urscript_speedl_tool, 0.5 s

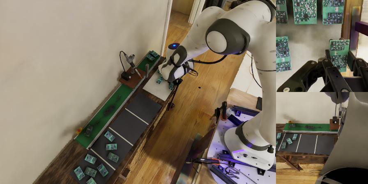R 242 956 625, 14 99 -9, 81 -17 -56, 34. Camera 993, 0 86 51, 100 0 0

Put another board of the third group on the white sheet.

speedl(in_tool([0.001, 0.000, 0.001, 0.00, 0.00, 0.00]), a=5)
rq_move(255)
